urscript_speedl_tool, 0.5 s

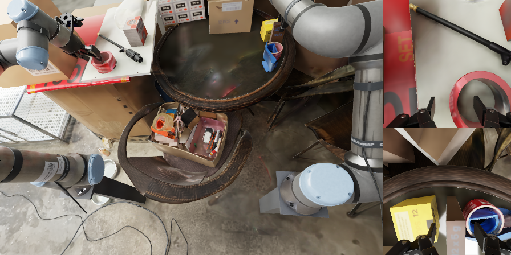R 343 728 906, -4 100 0, -7 0 -100, 64. L -540 562 660, 5 95 32, 99 0 -17, 63. Camera 848, -15 89 44, 99 16 0

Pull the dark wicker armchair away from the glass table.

speedl(in_tool([-0.086, 0.187, -0.050, -0.03, 0.05, -0.42]), a=5) # right
rq_move(0) # right
speedl(in_tool([-0.102, 0.087, -0.079, 0.24, -0.12, 0.08]), a=5) # left
rq_move(0) # left
